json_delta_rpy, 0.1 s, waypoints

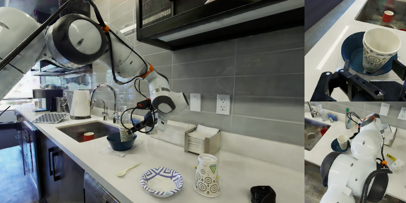R 623 187 120, -26 80 -53, 95 33 3, 83. Camera 107 -435 359, 73 67 -10, 68 -74 0

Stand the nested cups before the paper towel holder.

{"arm": {"position": {"x": 22.7, "y": 8.7, "z": -4.9}, "rotation": {"roll": 1.4, "pitch": 1.9, "yaw": -4.1}}}
